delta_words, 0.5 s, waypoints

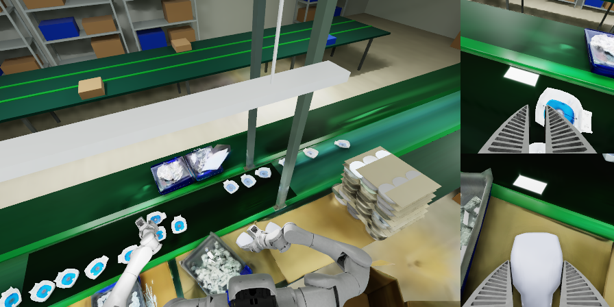R 77 1275 510, -37 87 32, 66 1 75, 80. L -534 1243 614, -42 67 62, 75 -13 64, 24. Camera 1300, -1 72 70, 100 2 0

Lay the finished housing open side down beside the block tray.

R right 1 up 2 away 3 tipaway 1 close 14 L left 3 up 2 away 1 tipaway 0 open 2
